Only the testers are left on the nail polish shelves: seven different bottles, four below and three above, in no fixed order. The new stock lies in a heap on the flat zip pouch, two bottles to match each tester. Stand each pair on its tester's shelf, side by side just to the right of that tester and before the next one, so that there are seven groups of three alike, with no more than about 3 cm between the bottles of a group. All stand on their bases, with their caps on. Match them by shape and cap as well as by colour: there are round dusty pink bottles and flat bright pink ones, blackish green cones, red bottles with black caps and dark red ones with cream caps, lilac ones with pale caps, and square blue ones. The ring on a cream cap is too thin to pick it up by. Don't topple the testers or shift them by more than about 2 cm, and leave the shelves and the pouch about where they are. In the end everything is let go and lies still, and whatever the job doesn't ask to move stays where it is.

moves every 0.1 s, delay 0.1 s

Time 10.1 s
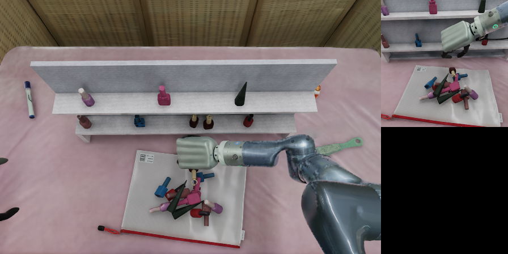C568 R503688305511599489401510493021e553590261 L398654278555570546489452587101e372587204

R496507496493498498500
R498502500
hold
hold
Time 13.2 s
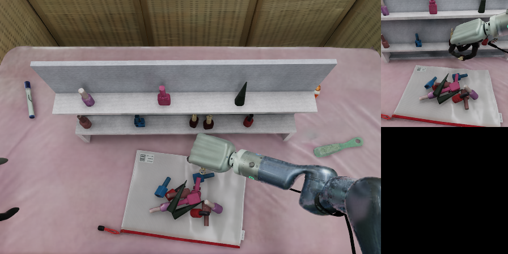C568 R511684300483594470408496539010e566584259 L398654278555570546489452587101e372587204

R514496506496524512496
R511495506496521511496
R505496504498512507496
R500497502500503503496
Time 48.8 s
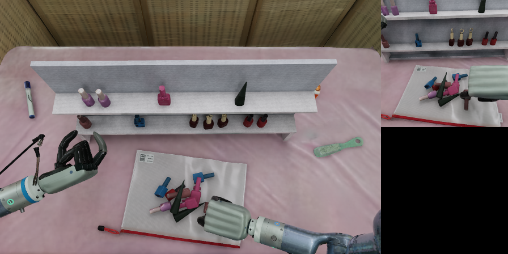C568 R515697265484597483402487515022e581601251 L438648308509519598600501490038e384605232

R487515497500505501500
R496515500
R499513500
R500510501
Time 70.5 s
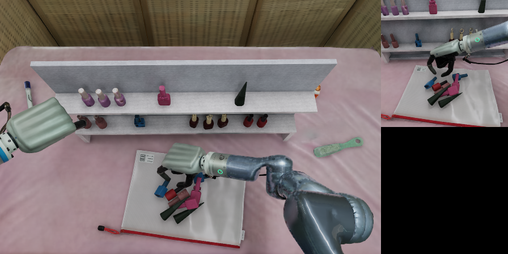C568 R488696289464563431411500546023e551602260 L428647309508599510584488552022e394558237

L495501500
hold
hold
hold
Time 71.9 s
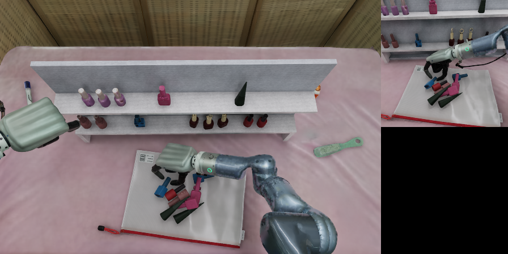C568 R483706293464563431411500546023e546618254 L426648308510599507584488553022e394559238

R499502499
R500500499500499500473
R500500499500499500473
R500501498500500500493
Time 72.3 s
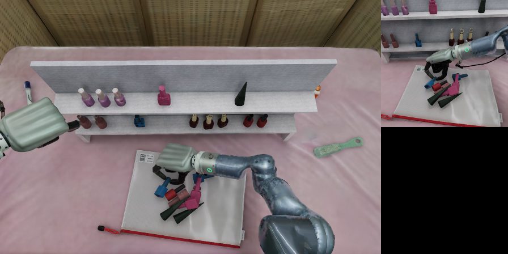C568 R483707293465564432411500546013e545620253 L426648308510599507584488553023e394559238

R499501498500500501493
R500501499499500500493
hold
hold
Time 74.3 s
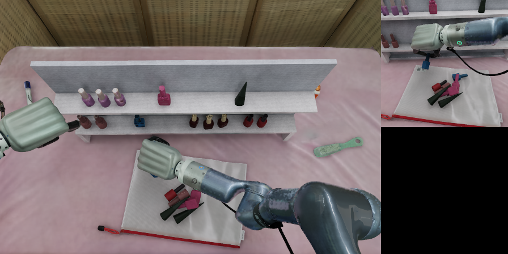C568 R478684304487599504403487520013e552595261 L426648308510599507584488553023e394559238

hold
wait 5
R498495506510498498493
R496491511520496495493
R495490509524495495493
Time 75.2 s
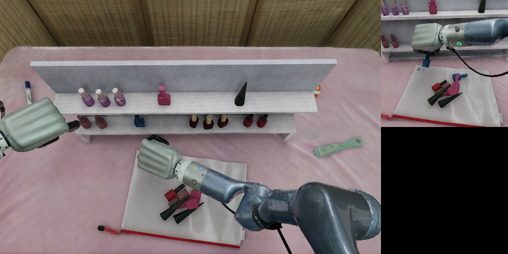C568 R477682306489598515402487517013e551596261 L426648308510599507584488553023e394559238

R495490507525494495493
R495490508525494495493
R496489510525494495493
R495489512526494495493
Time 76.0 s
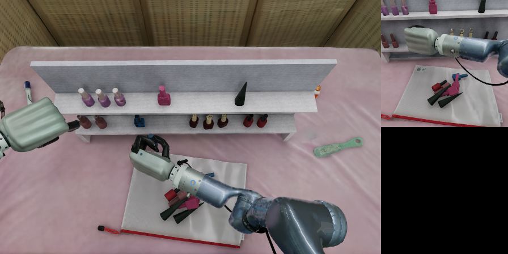C568 R473675317494566574400498494013e545609258 L426648308510599507584488553023e394559238

R500500526504500499493
R500501522
R500503518
R500506511
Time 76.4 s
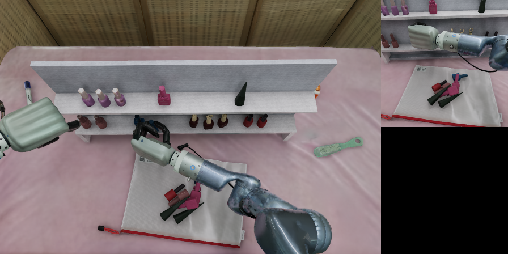C568 R473675327494562578400499493013e543616255 L426648308510599507584488553023e394559238

R501506507
R501504503
R501502501
hold
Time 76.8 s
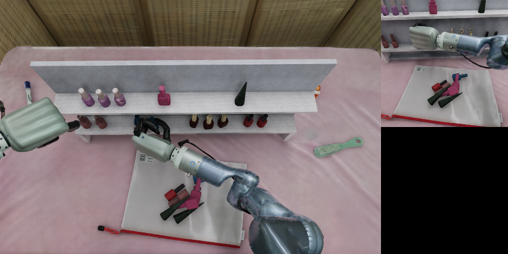C568 R473676329494562579400500493013e541620253 L426648308510599507584488553023e394559238

hold
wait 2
R500501500500500499522
R500500500500500500522
R500500500500500500513
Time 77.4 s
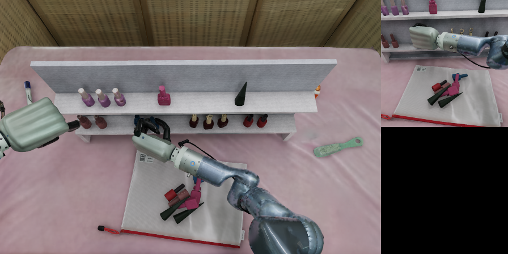C568 R473677329494562579400500493017e541620253 L426648308510599507584488553023e394559238

R500500500500500500505
R500494492
R500488485
R500485476495502504500
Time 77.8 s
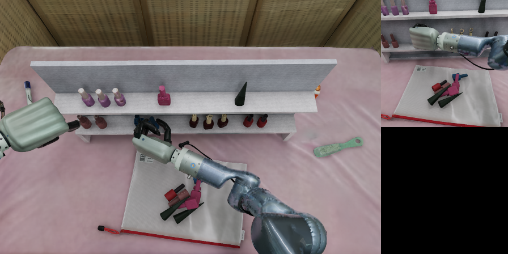C568 R473675326495561579400501493022e543616255 L426648308510599507584488553023e394559238

R502486470490504506500
R504496469483508509500
R507505472478511512500
R509512473476511513500
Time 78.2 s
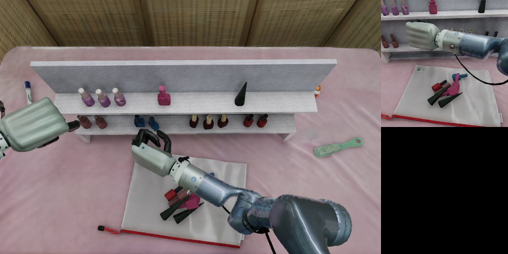C568 R475673317496572569400492502022e548607259 L426648308510599507584488553023e394559238

R510512476477511512500
R510511477478512512500
R509511476478512512500
R509512476478512512500
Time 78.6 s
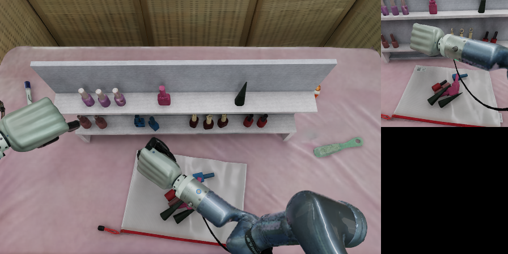C568 R480679305490591539406479526022e554608258 L426648308510599507584488553023e394559238

R509511476478512512500e519507495
R510511476478512513500e519507494
R510511476477512513500
R510511477478512511500
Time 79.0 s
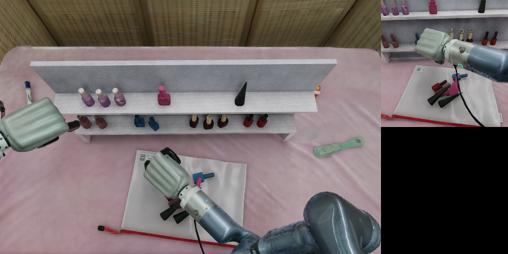C568 R484684295478597511417475550022e561610257 L426648308510599507584488553023e394559238

R509511477478512511500
R509512476478512512500
R510512477479512512500
R509510480482510510500
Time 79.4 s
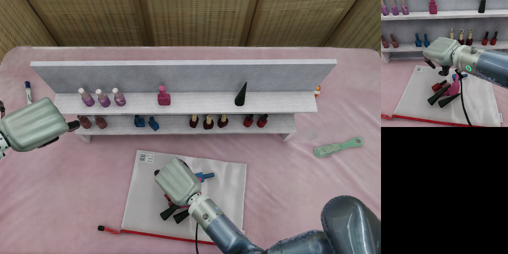C568 R487689287464593489429480568022e566612254 L426648308510599507584488553023e394559238

R508509482485508508500
R504504491492504504500
R501501498
R499498501
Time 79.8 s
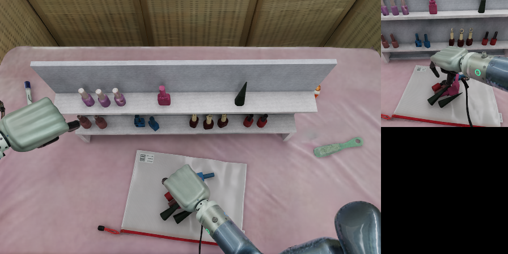C568 R490692281454586478437487577022e571614252 L426648308510599507584488553023e394559238

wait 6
R500507491
R500514481
R501520478
R501519484
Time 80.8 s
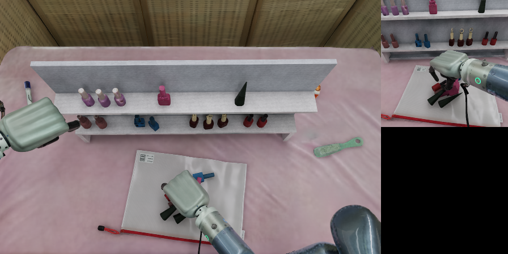C568 R490695276454586478437486576022e570617250 L426648308510599507584488553023e394559238

R501517492
R501516497
R501513500
R501510499
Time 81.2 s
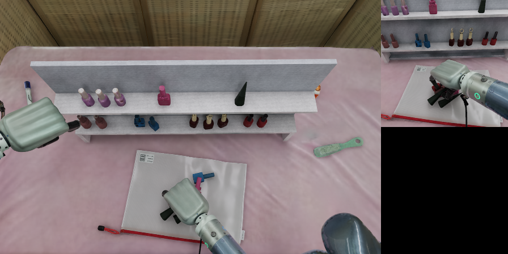C568 R490702274454586478437486577022e569622248 L426648308510599507584488553023e394559238

R500505499
R500503499
R500502499500500500474
R500501498500500500474
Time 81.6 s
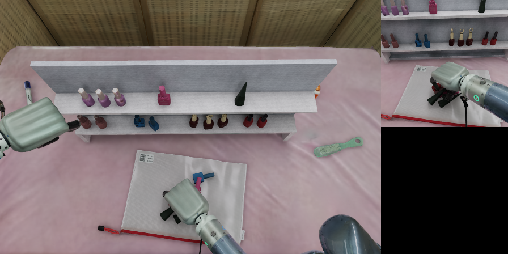C568 R490703274454586478437486577018e569623247 L426648308510599507584488553023e394559238

R500501498500500500492
R500501499500500500492
R500501499499500500492
hold
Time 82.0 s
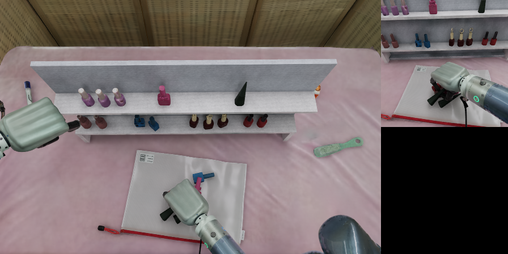C568 R490703274454586478437486577014e569623247 L426648308510599507584488553023e394559238

hold
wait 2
R500492500
R500484500
R503471505505497499492
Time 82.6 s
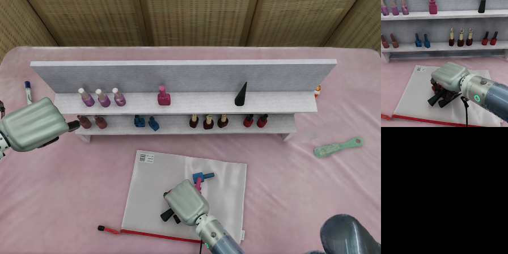C568 R490702273455586477437488577014e570622248 L426648308510599507584488553023e394559238

R508464509509495497492
R517462517514492494492
R523464520517490493492
R529466525519489492492
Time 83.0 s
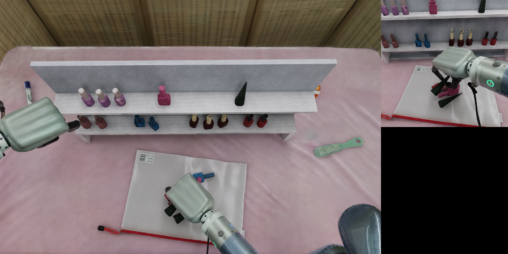C568 R496686279463592488428480566014e575610251 L426648308510599507584488553023e394559238

R531469525519488491492
R533470526519488490492
R533471526519489490492
R533471527519489490492
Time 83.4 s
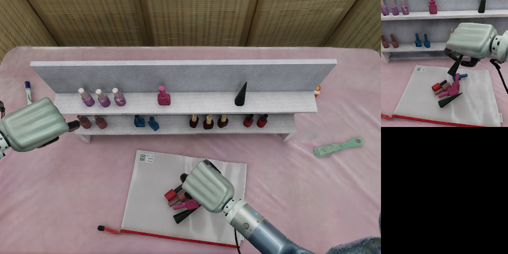C568 R507675287474596506416475548014e581597252 L426648308510599507584488553023e394559238

R532472526518489490492
R528476523516491491492
R523479519513493493492
R512488510507496497492
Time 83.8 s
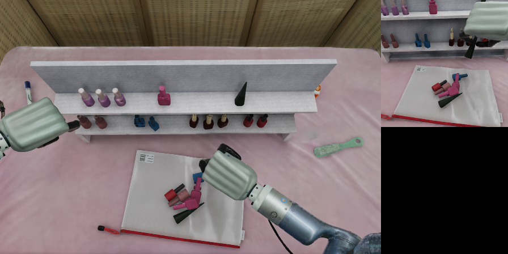C568 R518665296484596525407477530014e585585250 L426648308510599507584488553023e394559238

R505495505503499499492
hold
hold
hold
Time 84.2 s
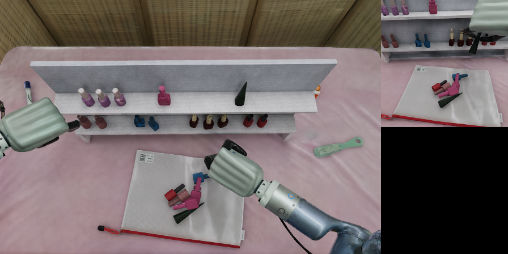C568 R520663298485595529406477527014e586583249 L426648308510599507584488553023e394559238

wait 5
R508490508506497497492
R516481516511493495492
R524473524516491493492
R527471526519490491492
R528468528520490490492
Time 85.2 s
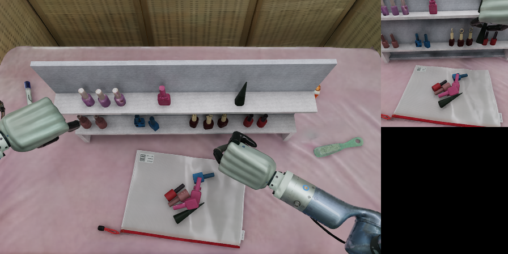C568 R527655304488590543403481513014e587579248 L426648308510599507584488553024e394559238

R529467528520489490492
R528468527518490491492
R527470526517491492492
R518482526512494495492
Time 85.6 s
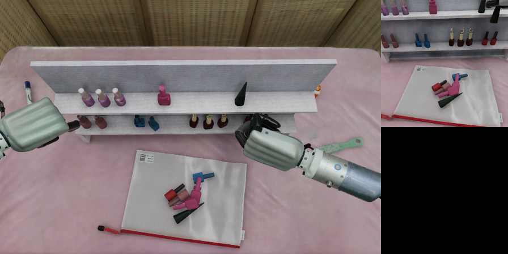C568 R537642315491577563400493495014e587577247 L426648308510599507584488553024e394559238

R509493527508496497492
R502500524504498498492
R500499522
R498501518
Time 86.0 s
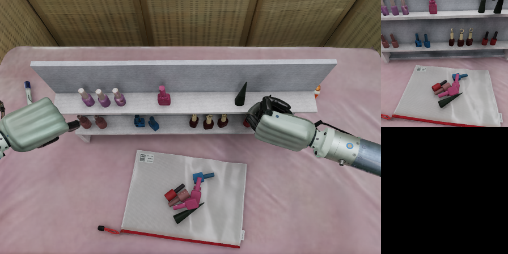C568 R541640325491572569401498490014e586583249 L426648308510599507584488553024e394559238

R498502515
R499504510
R499504506
R499503502
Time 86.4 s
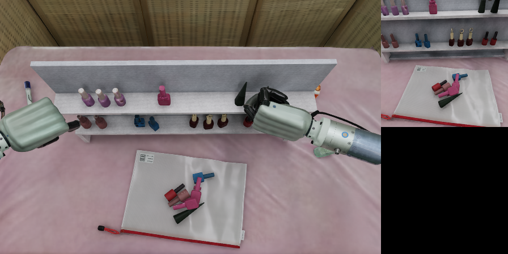C568 R541641330491571570401498489014e584587251 L426648308510599507584488553024e394559238

hold
hold
hold
R500500501499500500521 L510505496503506501512
R500500500499500500521 L519510492506511502512
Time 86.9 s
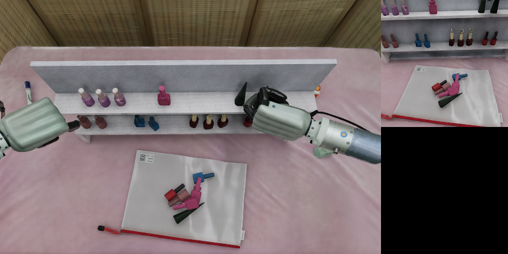C568 R541641330491571570401498489014e584588251 L426648308509599508585488552025e394560238

R500500500500500500515 L530517487508517503509
R500500500500500500505 L535519485509520504505
R500494493 L540521482509522504500
R500489486 L541521483509523504500
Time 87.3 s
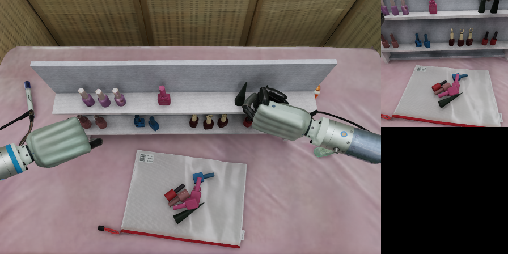C568 R541641329491571570401498489022e584587250 L438655303506598518596489527031e394566242

R502486479496502503500 L544522482508524504500
R503488475493505506500 L544522483509524505500
R505496479487509510508 L544523482508524505500
R506505483481512514508 L543524482507524505500
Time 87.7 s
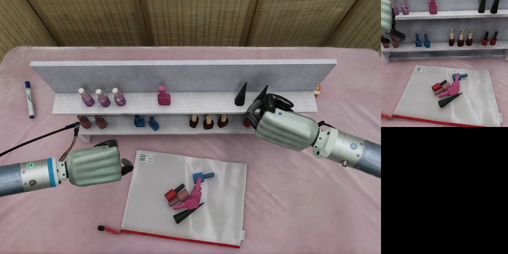C568 R542636320489577563401489496024e587577247 L457666295508595529599495488031e400575250

R507509488481513515506 L542524483508524505500
R506509489481513515500 L541525483508524506500
R505509490481513515500 L538525483507525506500
R505508491481513514500 L536524484507525506500
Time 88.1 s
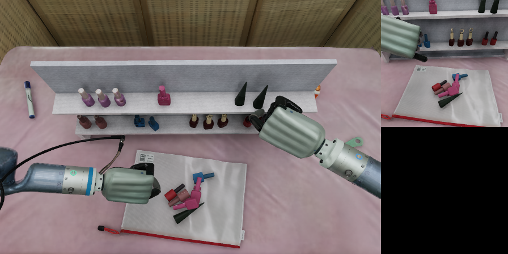C568 R544639316482587545406472517027e589574244 L472674288512593536591504459031e409582257

R505509491481512514500 L532522486507526506500
R504508491482512515500 L530520487507526506500
R504507491482513515500 L525517490508525507500
R504507491481513515500 L522515491508525506500
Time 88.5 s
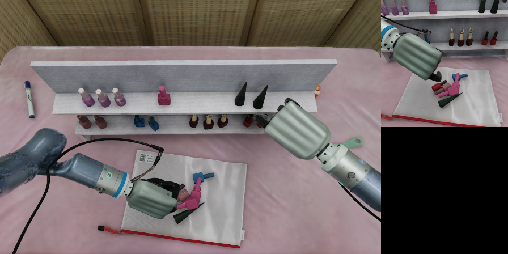C568 R546643313469592525418461543027e591571242 L485683283518590540570517430031e424589262

R504506492481513515500 L515510494506521505500
R505507492482513514500 L511508495505517504500
R504506491483512514500 L505504498503509503500
R504506491483512514500 L501501499501503501500
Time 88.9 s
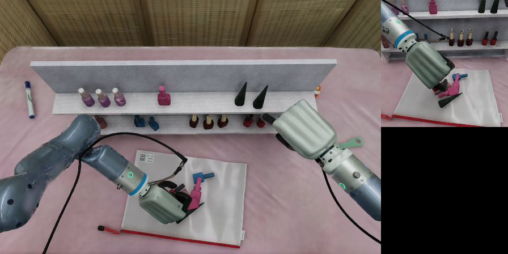C568 R547646309450587506440461570027e591568240 L492687280523588541547527416031e435594263

R504505492486510511500
R503505493489508509500
R502502496494504505500
hold
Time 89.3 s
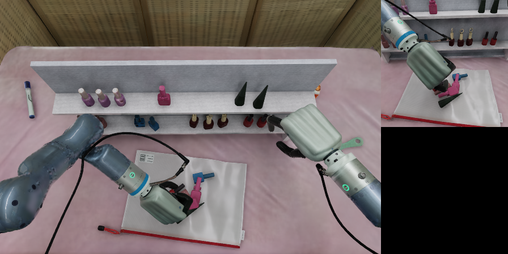C568 R548648306440580499453466582027e592566238 L492687280523588541547527416031e436594263

hold
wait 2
L500508491
L500516481
L500521473
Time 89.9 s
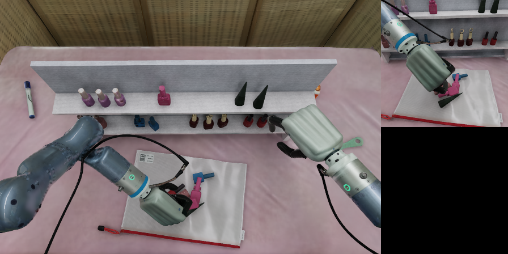C568 R549648306440580499453466582027e592566238 L491689278524588542546528416031e436594263

L499521472
L499518475
L500516479
L501516488
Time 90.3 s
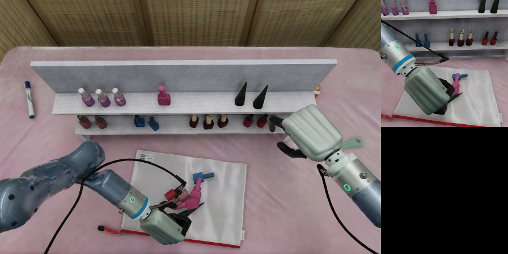C568 R549648306440580499453466582027e592566238 L491697268524588542546528416032e435595263

L501517493
L501515499
L500513500
L501509500
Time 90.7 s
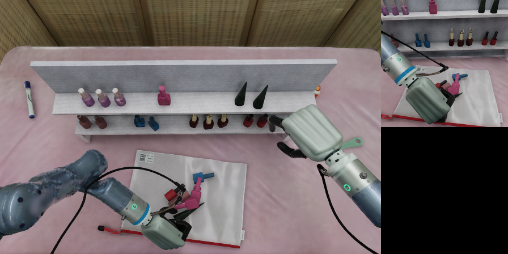C568 R549648306440580499453466582027e592566238 L491703266523588542546528416032e435600262

L501507499
L501505499500500500490
L500504499500500500490
L500502499
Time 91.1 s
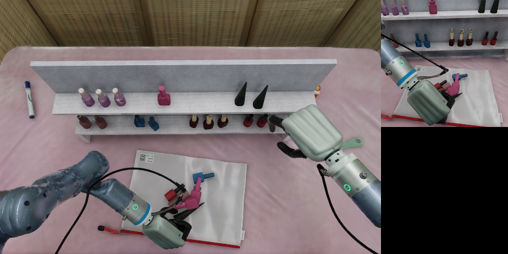C568 R549648306440580499453466582027e592566238 L491705266523588542546528416031e435603262

hold
L501501499499500500475
L501501499499500500475
L501501499500500500485
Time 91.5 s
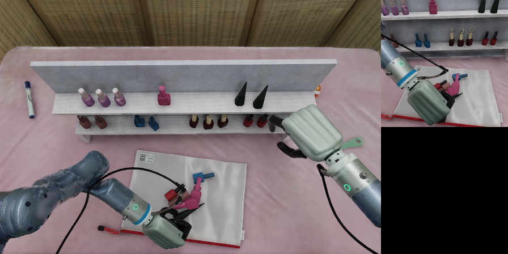C568 R549648306440580499453466582027e592566238 L491705266523588542546528416021e435603261

L500501499500500500485
L500500499499500500485
hold
hold
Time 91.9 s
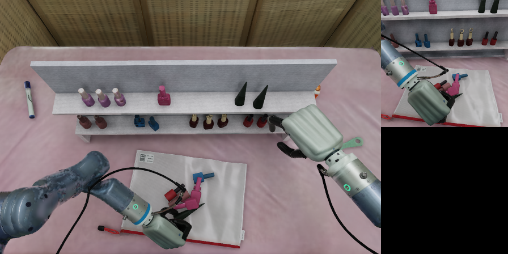C568 R549648306440580499453466582027e592566238 L491706266523588541547527416021e435603261

hold
hold
R495503499495504504500 L504494496
R491507497490507507500 L507487492
R486510496485510511500 L514475490502498498490
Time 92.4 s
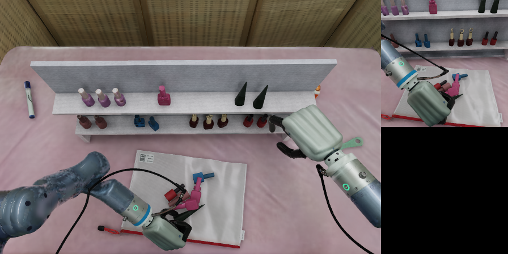C568 R548650306436577497460470586027e591565239 L492704263523588541546527415021e435600262

R485511497483512513500 L518468492504496497490
R484513497482513514500 L515465509507492491490
R483514497482513514500 L511465528510489486490
R483515496482513514500 L496471545510488486490
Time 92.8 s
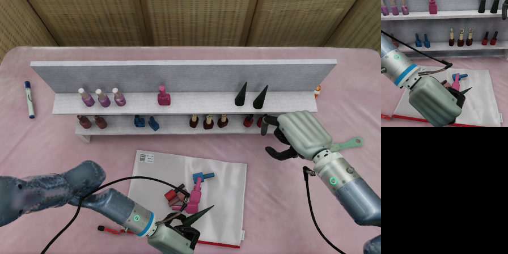C568 R543654305423563494480484597027e589564240 L497692264529582549554529421021e431591263

R483515497483513514500 L488475551509492486490
R483515497483513514500 L483480550507495489490
R483515496483514515500 L483483544506498491490
R483515496483514515500 L488486531504500493490
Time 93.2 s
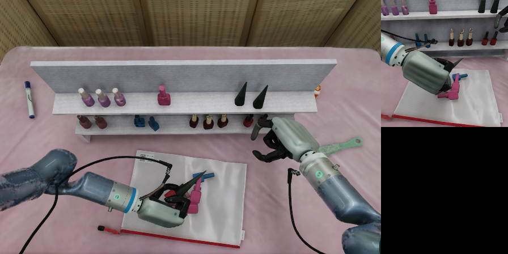C568 R537660305409542499504510599027e585565244 L492682285537569562567526430021e421594261

R483515495483514514500 L491488525503501495490
R483514495483514514500 L497492512501501497490
R483513495483514514500 L499497505
R482513494484515514500
